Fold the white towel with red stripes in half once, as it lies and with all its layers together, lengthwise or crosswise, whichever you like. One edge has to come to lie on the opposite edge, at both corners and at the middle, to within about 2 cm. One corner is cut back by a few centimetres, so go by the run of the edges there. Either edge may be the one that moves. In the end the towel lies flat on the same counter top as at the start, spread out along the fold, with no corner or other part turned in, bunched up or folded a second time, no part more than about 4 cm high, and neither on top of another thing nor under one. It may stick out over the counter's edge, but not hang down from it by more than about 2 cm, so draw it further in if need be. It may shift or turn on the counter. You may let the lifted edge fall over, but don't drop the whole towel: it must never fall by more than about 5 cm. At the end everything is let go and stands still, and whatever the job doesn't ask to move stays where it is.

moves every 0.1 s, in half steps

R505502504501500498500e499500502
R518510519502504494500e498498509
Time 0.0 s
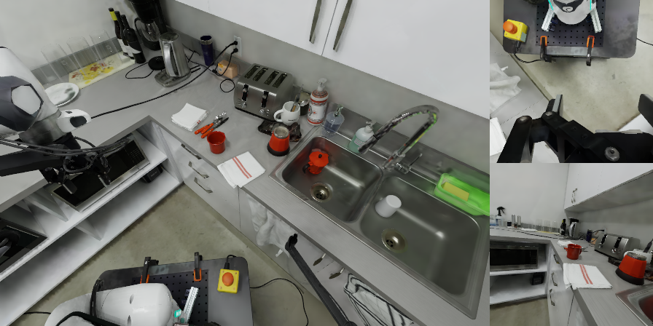C554 R400633321514595473402510484088e431571228

R541522541508506485500e495494517
R571536568513510477500e492492530
R598550592516514469500e489488543
R620560609517516462500e486486555
R637566620520514456500e484486566
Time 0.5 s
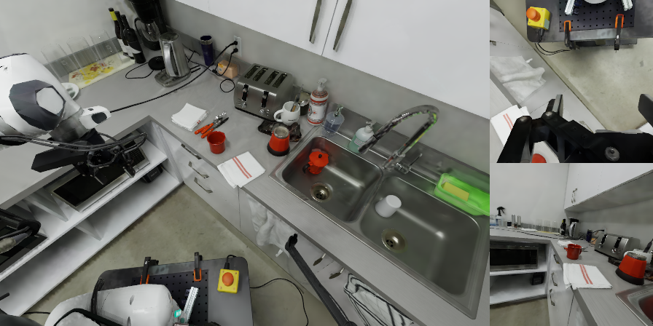C554 R416640334528594481404527491088e430570233

R648570628523510453500e485486575
R654572630524504449500e487488582
R657572630524498449500e491490586
R653576626522492450500e494494588
R644580621520484453500e497496591
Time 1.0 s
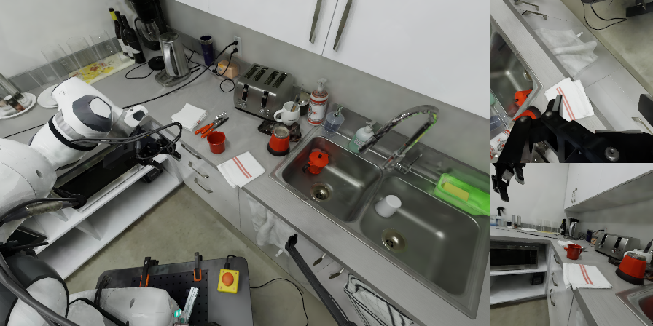C554 R446654359557582495418557497088e428568248

R631586615519478458500e500500594
R612594606513470464500e506504593
R592604595511466470500e510508591
R573612580506462478500e514510587
R552620565502460486500e515514583
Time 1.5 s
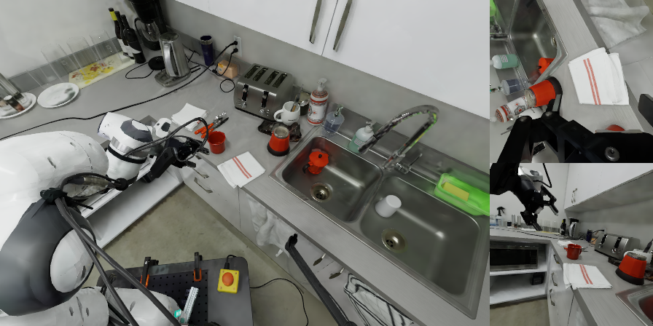C554 R466673377573567514435574485088e429569264

R536622547499458492500e518516577
R520622531495460496500e519516570
R508616518494462500500e518516561
R499606507493468505500e518516553
R496590499493472508500e518514543
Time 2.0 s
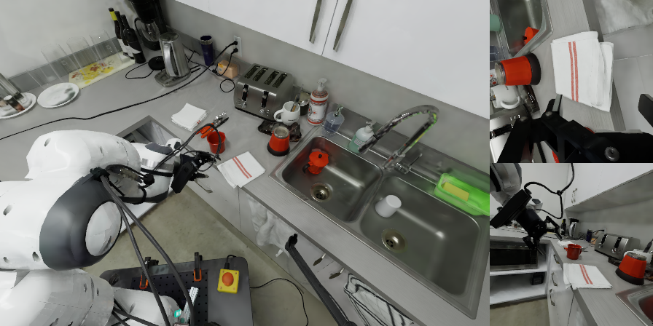C554 R469695381569567529442574467088e432571276

R494570498495478506500e515512532
R494546498498486506500e511508521
R493524502499492504500e506504511
R493510505
R495502506
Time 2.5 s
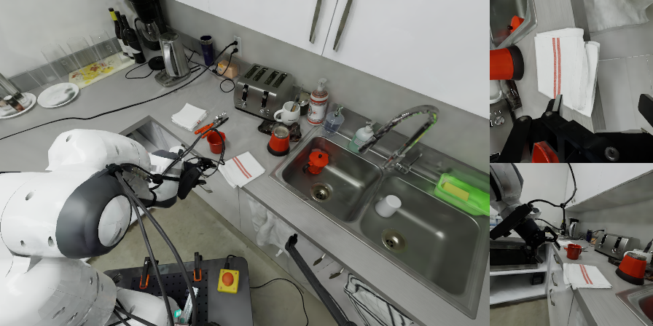C554 R469703380565569531443572460088e434573280

R498500506
R499500504
R499500504
R500500503
R500498503
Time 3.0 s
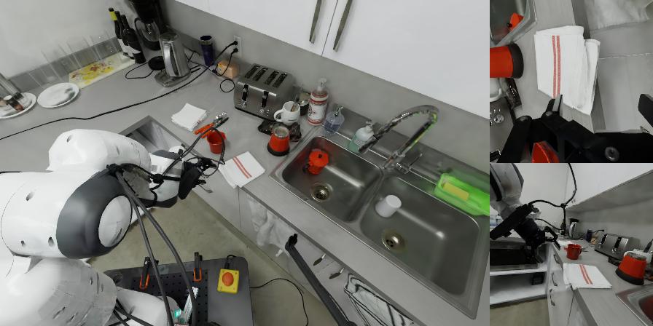C554 R469703380564569532443572460088e434573280

hold
hold
hold
R517522505505500494470
R537546509508500491470
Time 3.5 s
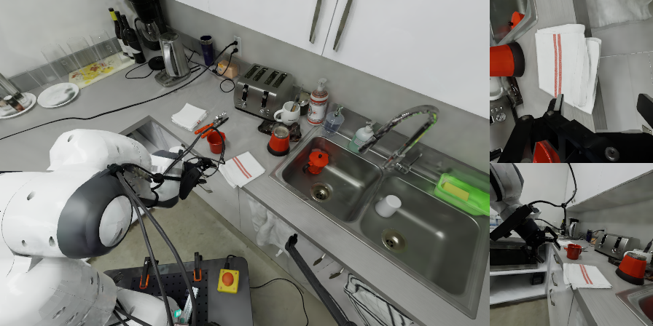C554 R469703381565568535444573461080e435573281

R547560507508500488473
R560570513509502484482
R567570524511502478491
R557556529510502480500
R556546536506502487500
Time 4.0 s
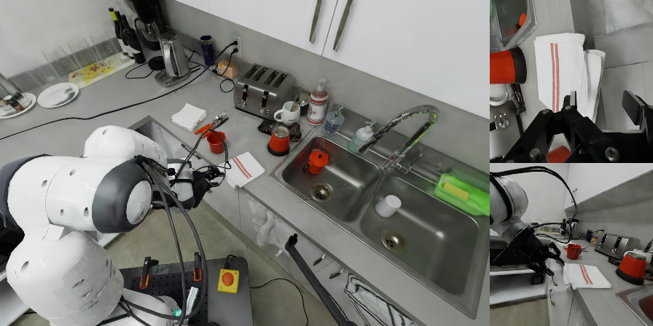C554 R478715381570560539451580465058e438578291

R559534542505502491500
R558516543502502494500
R555508538501502496500
R542504531
R530502526
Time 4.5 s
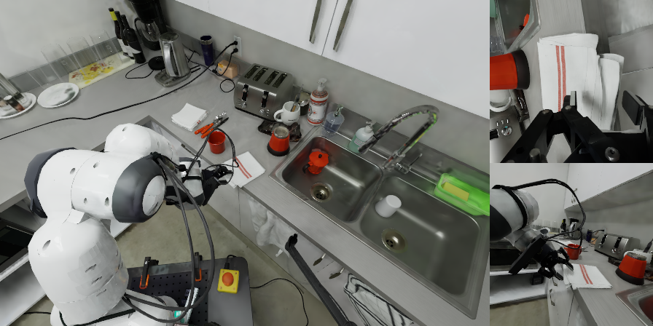C554 R487717386572557539452582468058e441582297

R512498516
R501492508
R492490501497498497491
R487486497497498497491
R484482494497498497477
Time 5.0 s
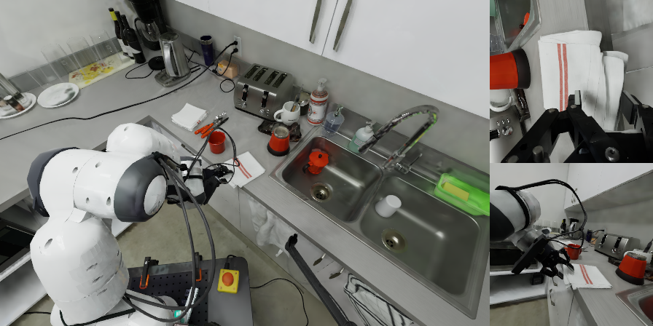C554 R487717388571557540452582468047e441583298

R482480490497500497483
R488480487497500497460
R492482485497502497464
R496484486497502497473
R498484487497502497482
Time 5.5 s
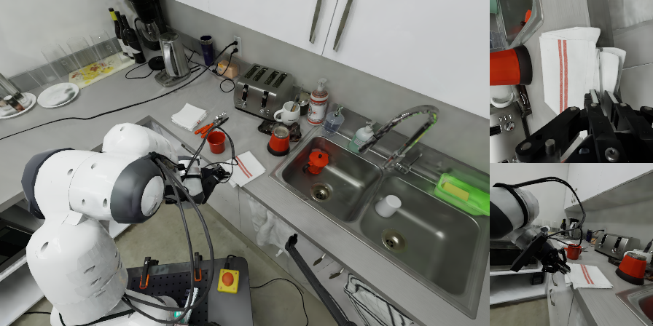C554 R485715388571557541453582468012e440582296

R496492486495502496488
R498498485494502498490
R496498486494502498490
R498498487495502496490
R501500490
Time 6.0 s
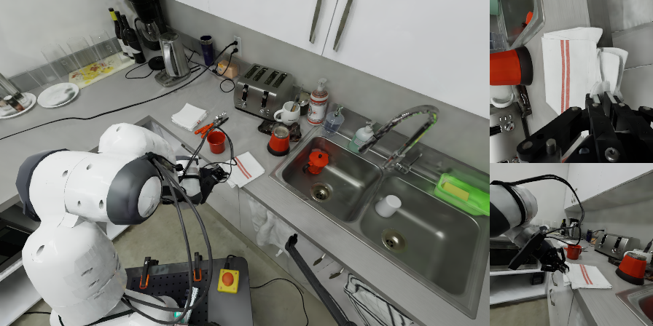C554 R485715387572557540453582467010e440581295

R502500494
R504500498
R504500498
R506482500491500513490
R506466502482500527490
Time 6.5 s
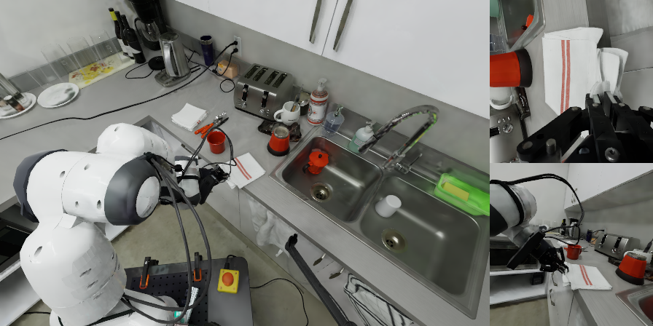C554 R485714385571559537452580465010e439580294

R508450507476500540490
R512436516474498544490
R513444522486496531491
R510460525495494517491
R503482521502494507491
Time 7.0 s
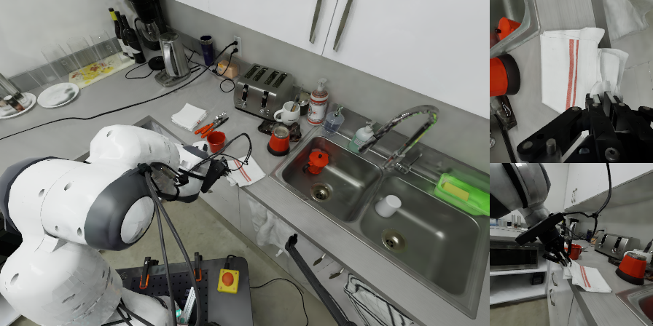C554 R486706385558577527437564456010e441576286

R498494517502496504491
R498496517
R498496517
R500496516
R502496515
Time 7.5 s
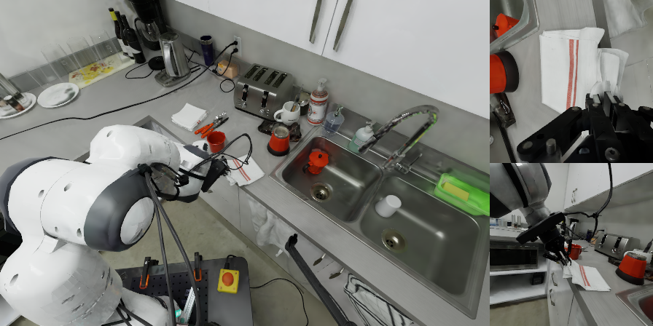C554 R486706385557577528436563455010e441576286

R502498513
R502500510
R500502506
R500504503
R500504500
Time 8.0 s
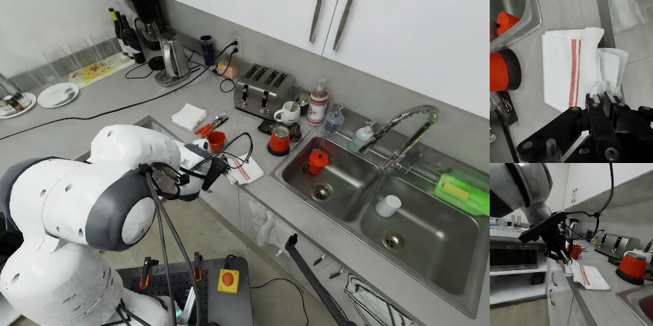C554 R486706387557577528436563456010e442576286

R500504500
hold
hold
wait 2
R503488508492500512491
R504480517483500525491
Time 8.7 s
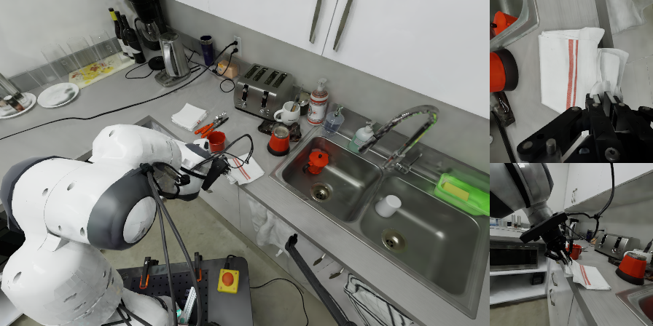C554 R486706387554580526434560454010e442576287

R510470519477500535491
R514466520474498538491
R515468516474496538491
R518472510471496539491
R515478510468496539491
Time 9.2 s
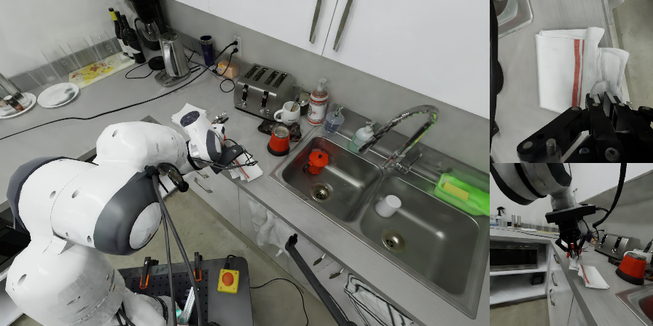C554 R489699390532594512422533447010e445577286

R514484512467496540491
R512488516466498542491
R513490519467498543491
R514492526469498544491
R516494527468498546491
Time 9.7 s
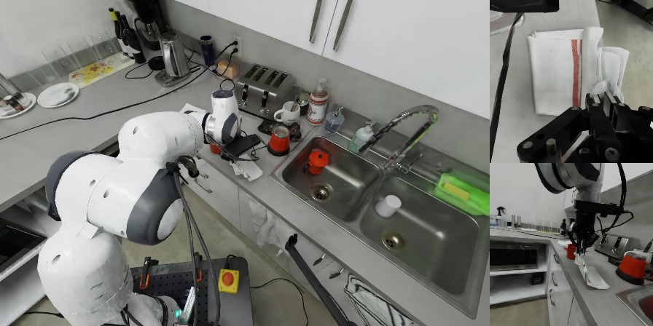C554 R493695391507600494418502443010e452583293

R526500537468498546491
R535506545468500546491
R545520555475500537491
R548532558482500527491
R540536554488500519491
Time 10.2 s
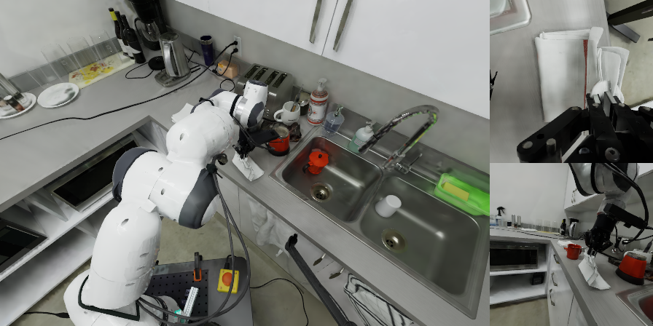C554 R503697397486597479420476445010e465599306

R521526540492500512491
R512520535495500509491
R506512527495498506491
R504510522495498503491
R503510518
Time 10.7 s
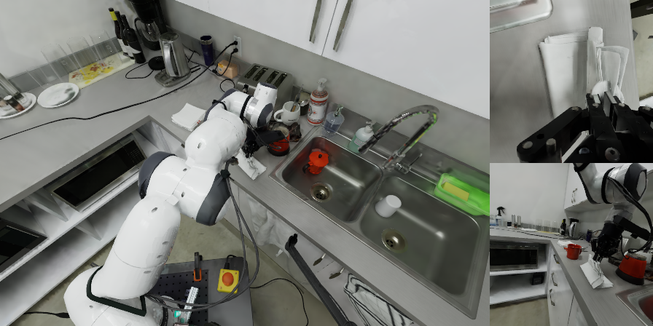C554 R508702402481596478421472445010e469611312

R502510515
R499508513
R501508511
R499508510
R499506507
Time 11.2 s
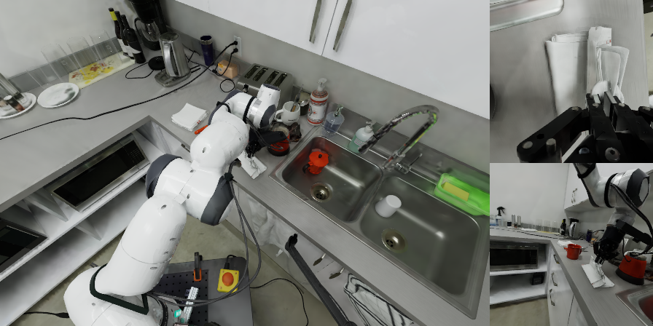C554 R510705404480596479421472445010e471616314

R496502505494498498491
R495498503494498498491
R492494501494498498491
R490494499494498498491
R489494498494498498491
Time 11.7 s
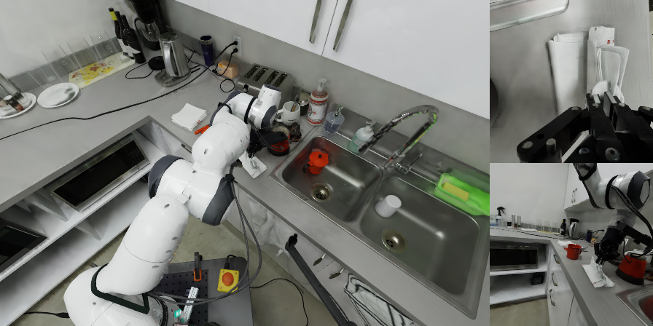C554 R510706405480596479421472445010e471618315

R489494498494498498491
R491494498494498498491
R497496497494498498491
R503500497
R504502498
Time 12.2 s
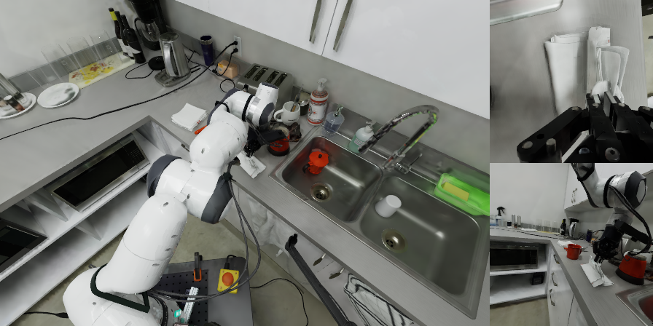C554 R509705405481595476422470445010e470619316

R504504498
R504502498
hold
hold
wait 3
R503502503501502498491
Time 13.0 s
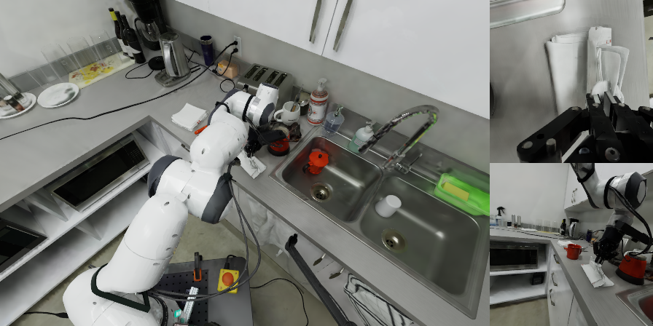C554 R509705405481595476422471445010e470620316

R509506508503500497491
R518512513508500491514
R525516520512500484513
R531518525517500478523
R530516521518500473515
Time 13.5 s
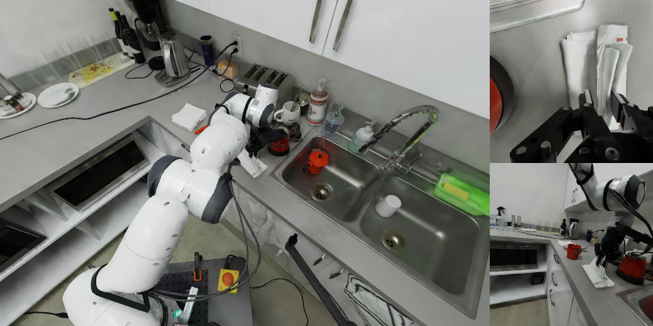C554 R514708409489598482420480444030e470619316

R525506514519500472513
R520494504519500472505
R511474494518500473506
R505460486517500472500
R490426472514500475517
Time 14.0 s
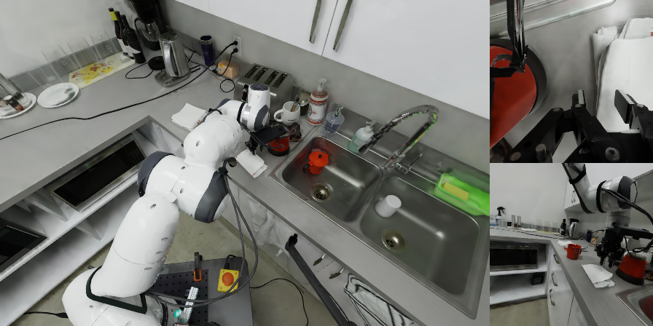C554 R519706414506600494418501443041e467610312

R475400462514500478515
R459380450513500479531
R448372438513500479522
R454410441508500485514
R465452446505500491505
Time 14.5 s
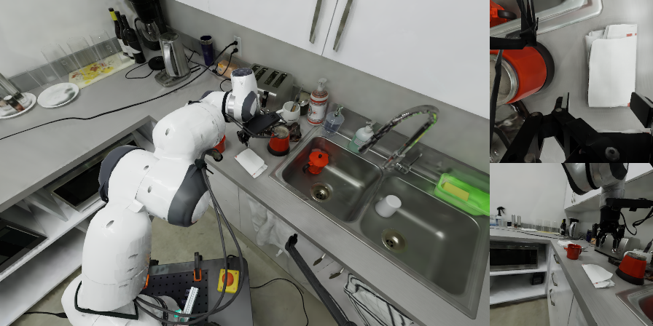C554 R514685412517598501419515443073e460594303

R480490456
R491512468
R497516476
R496512480
R496506480
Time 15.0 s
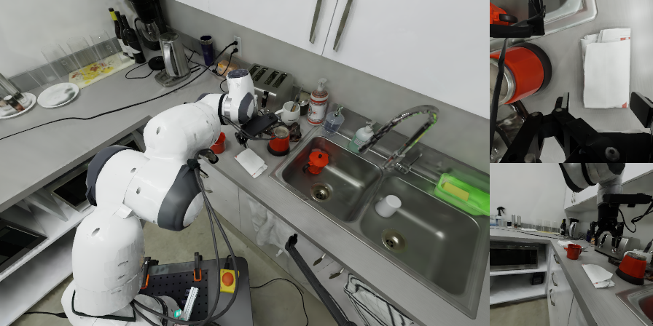C554 R513684409519598502419517443073e458590300

R493504481
R493506486
R494506492
R497506497
R499504502
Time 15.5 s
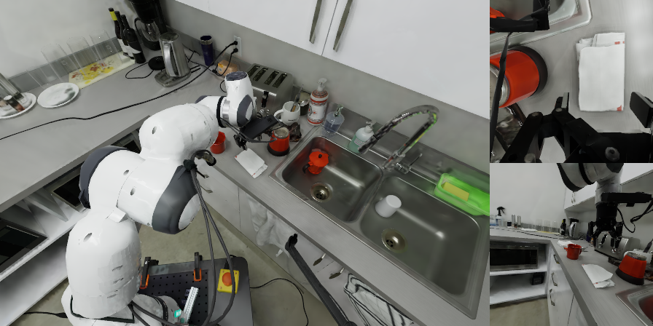C554 R512685407519598502419517443073e457588298

R502502504
R502500504
R502500504
R500500506
R500500506
R500500506
R500500506
R502500504
R502500504
R502500504
R502500504
R502502504
R500504503
R502504501
hold
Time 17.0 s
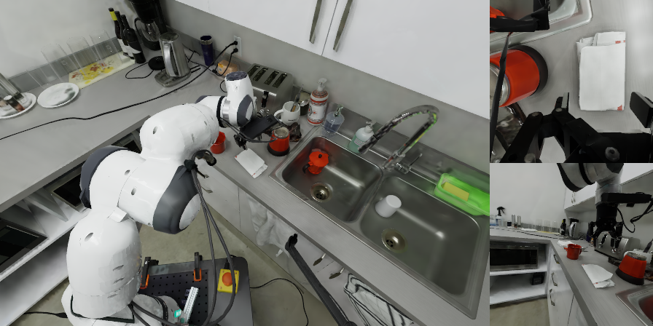C554 R512685407519598502419517443073e457588299

hold
hold
hold
hold
hold
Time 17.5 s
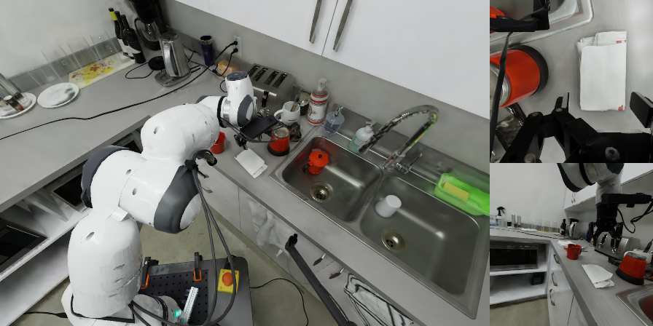C554 R513685407519598502419517443073e457588299

hold
hold
hold
hold
hold
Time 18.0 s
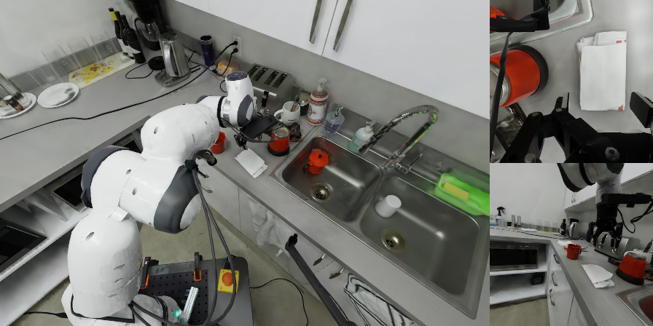C554 R513685407519598502419517443073e457588299

hold
hold
hold
hold
hold
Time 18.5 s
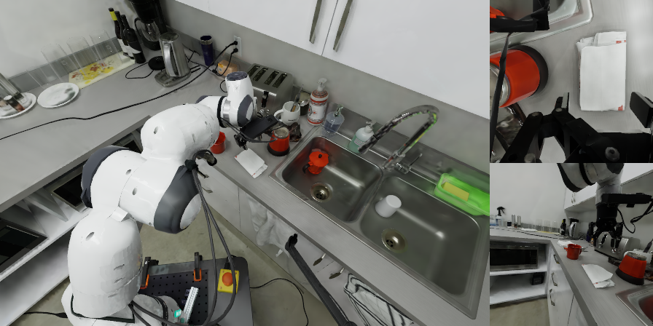C554 R513685407519598502419517443073e457588299

done
